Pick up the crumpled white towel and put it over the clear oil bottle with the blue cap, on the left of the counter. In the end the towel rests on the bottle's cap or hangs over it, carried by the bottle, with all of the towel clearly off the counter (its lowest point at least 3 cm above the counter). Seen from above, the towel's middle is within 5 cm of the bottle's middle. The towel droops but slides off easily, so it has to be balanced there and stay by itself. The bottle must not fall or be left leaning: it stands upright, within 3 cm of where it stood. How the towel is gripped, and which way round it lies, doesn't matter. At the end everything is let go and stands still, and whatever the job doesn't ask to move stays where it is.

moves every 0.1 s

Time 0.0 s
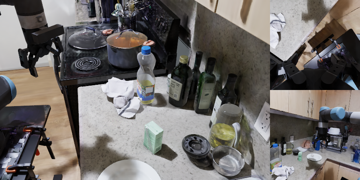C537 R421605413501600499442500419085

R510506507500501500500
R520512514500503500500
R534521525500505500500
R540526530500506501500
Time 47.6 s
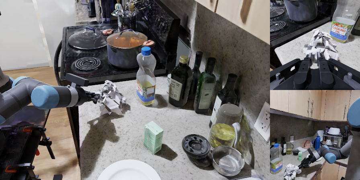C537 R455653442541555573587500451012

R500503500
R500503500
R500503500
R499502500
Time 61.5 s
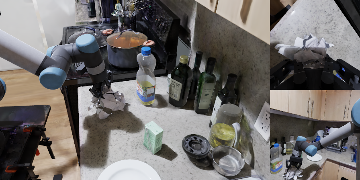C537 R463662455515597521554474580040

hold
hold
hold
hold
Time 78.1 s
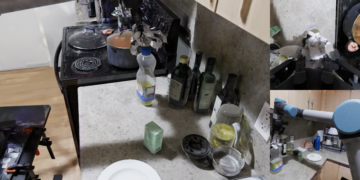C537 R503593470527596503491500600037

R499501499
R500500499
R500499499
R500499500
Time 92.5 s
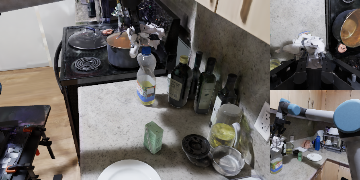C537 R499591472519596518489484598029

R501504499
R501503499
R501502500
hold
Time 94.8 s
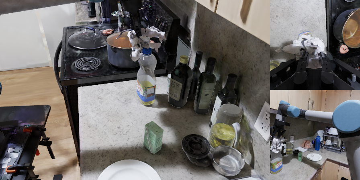C537 R500595472519597518489484598029

hold
hold
hold
hold
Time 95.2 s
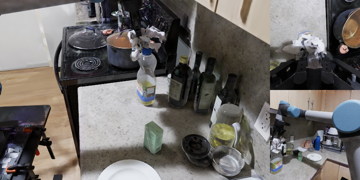C537 R500595472519597518489484598029

hold
hold
hold
hold
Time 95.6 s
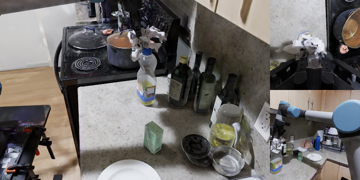C537 R500595472519597518489484598028

hold
hold
R499501501500500500514
R498502501
R497502502500500500510
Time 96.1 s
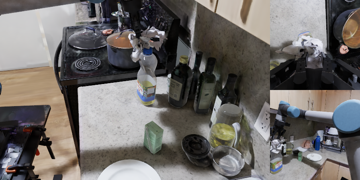C537 R500596472519597518489484598038

R498502502
R498501503500500500504
R499501503500500500507
R499500503500500500516
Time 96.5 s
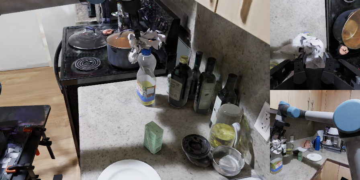C537 R499596473518597518489484598046

R500500503500500500509
R500500504500500500518
R500501504500500500510
R500501503500500500509
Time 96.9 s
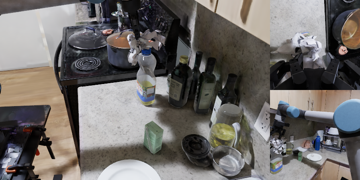C537 R499596474518597518489483598064

R501501502
hold
hold
hold
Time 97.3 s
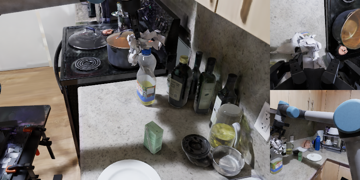C537 R499596475518597518489483598064

hold
hold
hold
hold
hold
R500500501
R500500502
R500500502
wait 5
R500500499
R500500498
R500501497
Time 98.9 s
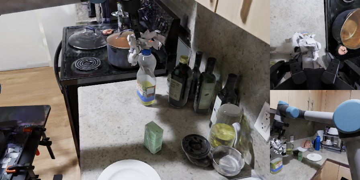C537 R499596475518597518489484598064

R500501496
R500501495
R500499496
R500499497
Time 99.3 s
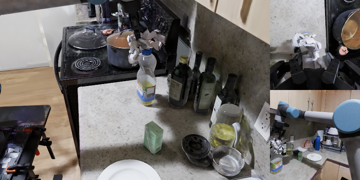C537 R499597474518597518489484598064

R499498499
R499499499
R500499498
R500499499
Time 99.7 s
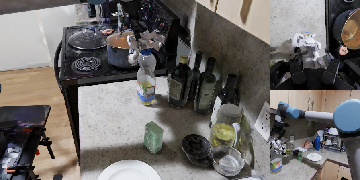C537 R499597474518597518489484598064

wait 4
R500500499
R500500498
R500501497
R500501497
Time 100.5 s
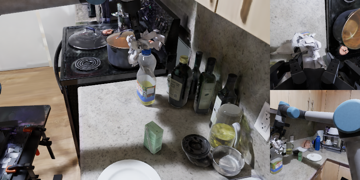C537 R499597473518597518489483598064

R500501497
R501501497
R501501497
R501501498
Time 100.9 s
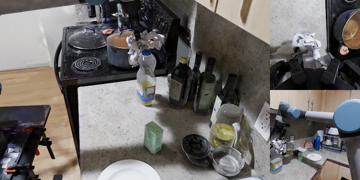C537 R499597473519597518489483598064

hold
hold
hold
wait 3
R501500500500500499500
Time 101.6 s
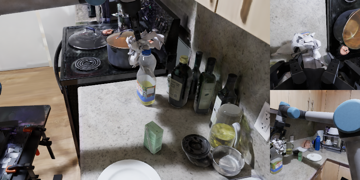C537 R499597472519597518489483598064

R502500501500500497500
R502500501501500496500
R502500501501500496500
R501499501
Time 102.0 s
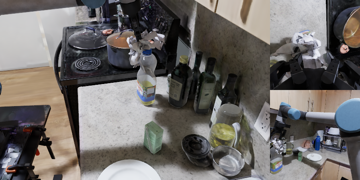C537 R500597472523596519489483598064

R502499501500500497500
R502499501
R502500501500500497500
R502500502501500497500
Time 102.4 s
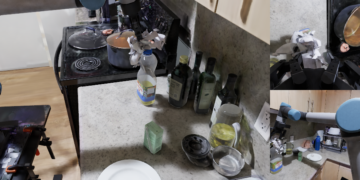C537 R501597472525595519488483598064

R502500502501500497500
R502499502
R502499501500500498500
R502500501
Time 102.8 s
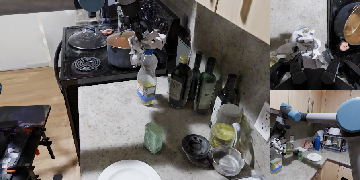C537 R502598473528594520488483598064

R502500501500501497500
R502500502
R502501502501500497500
R502500502
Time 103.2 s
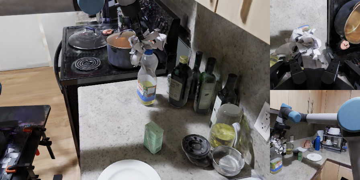C537 R503598473531593520488483598064

R502501502501500497500
R502500501
R502501501500500498500
R502500502500500498500
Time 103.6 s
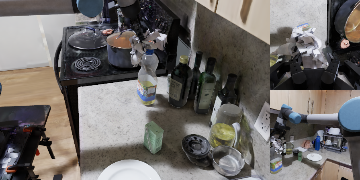C537 R504598473533592521487482598064

R503500502
R502501502501500497500
R502501502
R502501501501500497500
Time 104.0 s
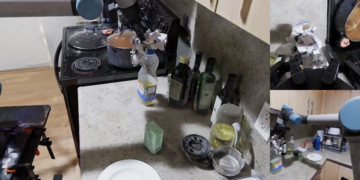C537 R505599473536591522487482597064

R503500501
hold
R501501501500500498500
R502501501
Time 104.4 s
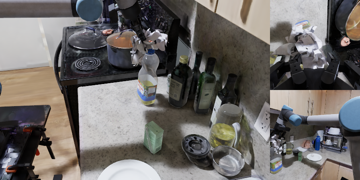C537 R505599473538590522487482597064

R502501501500500498500
R502501502501500498500
R502502502
R502501502
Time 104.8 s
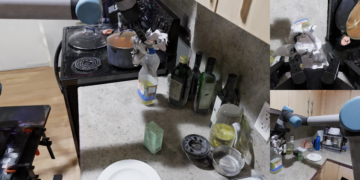C537 R506600474540589523486481597064

hold
hold
hold
hold
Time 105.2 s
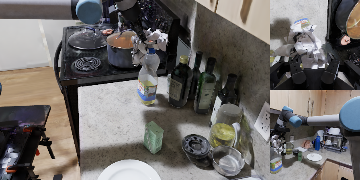C537 R506600474540589523486481597064

hold
hold
hold
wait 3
R498500498500500499495
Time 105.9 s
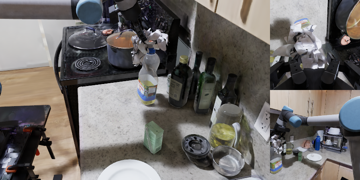C537 R506600474540589523486481597064

R496500497500500499495
R494500495500500500488
R493499494500500500493
R493499492500500500485
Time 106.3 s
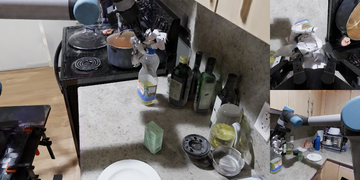C537 R505600473540589523486481597052

R493498491500500499492
R494497491500500500483
R493497491500500500491
R495498493500501500482
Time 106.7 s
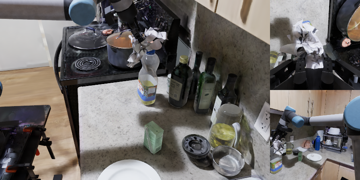C537 R503600470540589523486481597036

R496498494500501500490
R498498496500500500465
R498498497500500500472
R499498498500500499471
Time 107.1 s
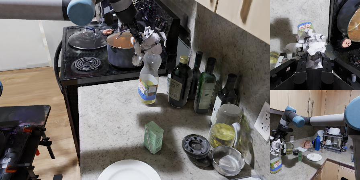C537 R502600469540589523486481597029

R499498498500500499471
R499498498
R499497498
R499498499
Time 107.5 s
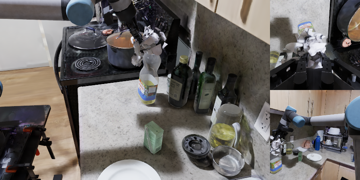C537 R502599469541588523486481597029

hold
hold
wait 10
R498500499
R496500498
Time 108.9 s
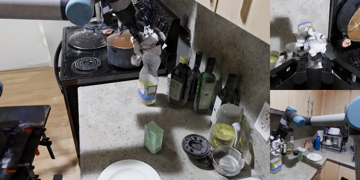C537 R501599469541588523486481597029

R494500498
R493500498
R492499497
R492499497
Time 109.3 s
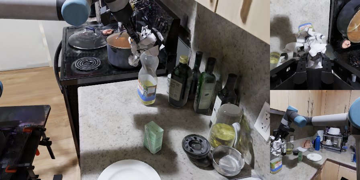C537 R499599468541588523486481597029

R493499497
R493499498
R493498498
R493498498
